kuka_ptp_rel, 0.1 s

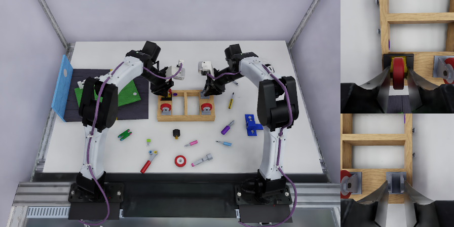R joints 11 123 95 -49 -49 -73, 415 -116 71, -1 77 -64, 100 0 0, 23. L joints -23 127 104 -48 37 60, 414 52 70, 0 -64 -77, -100 -1 1, 26. Camera -181 12 955, 48 2 -88, 1 -100 -2

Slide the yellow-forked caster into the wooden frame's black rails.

R: GRIP(11.8)
L: GRIP(15.2)
